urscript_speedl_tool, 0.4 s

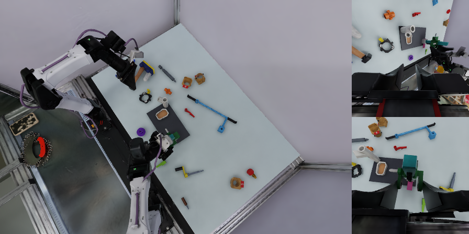R -46 833 97, 66 49 57, 64 2 -77, 68. L -206 744 361, 64 72 -27, 42 -62 -67, 35. Camera 955, 0 97 26, 100 0 0

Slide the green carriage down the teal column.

speedl(in_tool([-0.076, 0.002, 0.042, 0.00, -0.01, -0.01]), a=5) # right
rq_move(172) # right
speedl(in_tool([0.000, 0.000, 0.000, 0.00, 0.00, 0.00]), a=5) # left
rq_move(150) # left
